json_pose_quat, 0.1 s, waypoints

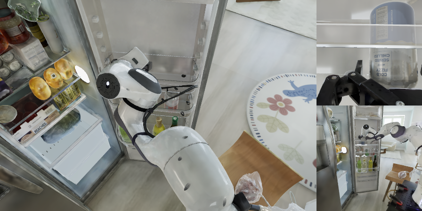R 890 -335 1161, 64 -59 -49, 67 74 0, 88. Camera 299 -35 1710, 50 -35 -79, -58 -82 0
{"arm": {"position": [0.890, -0.335, 1.161], "rotation": [0.471, 0.311, 0.805, -0.184], "gripper": 0.088}}

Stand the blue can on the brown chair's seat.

{"arm": {"rotation": [0.471, 0.315, 0.803, -0.182], "gripper": 0.048}}
